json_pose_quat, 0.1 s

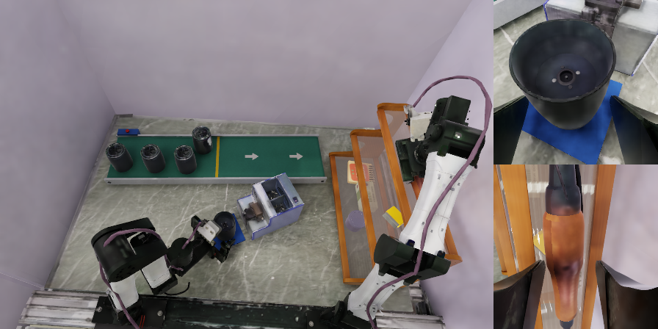R 331 -458 321, 39 -27 -88, 7 -95 32, 53. L 248 63 40, 77 -60 -19, -62 -79 0, 89. Camera -101 -22 985, 54 2 -84, 6 -100 2
{"right": {"position": [0.331, -0.458, 0.321], "rotation": [0.152, 0.968, 0.065, 0.191], "gripper": 0.053}, "left": {"position": [0.248, 0.063, 0.040], "rotation": [0.206, 0.731, -0.252, 0.600], "gripper": 0.089}}

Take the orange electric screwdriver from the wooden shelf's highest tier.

{"right": {"position": [0.336, -0.460, 0.306], "rotation": [0.157, 0.972, 0.058, 0.163], "gripper": 0.049}, "left": {"position": [0.255, 0.057, 0.051], "rotation": [0.213, 0.718, -0.247, 0.616]}}
